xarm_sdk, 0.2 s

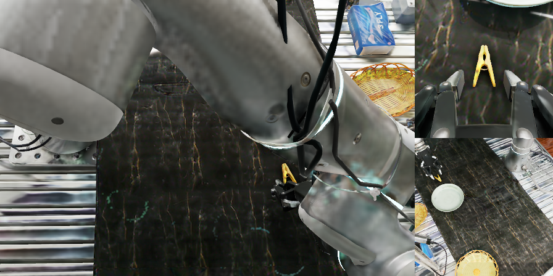R 506 -202 15, -7 54 -84, 99 13 0, 49. Camera 275 -376 842, 6 34 -94, 99 -12 2
arm.set_servo_cartesian([506.5, -202.0, 15.2, -179.9, -32.9, 97.5])
arm.set_gripper_position(454)

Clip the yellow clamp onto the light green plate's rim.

arm.set_servo_cartesian([507.4, -202.7, 16.1, -179.9, -32.9, 97.6])
arm.set_gripper_position(72)
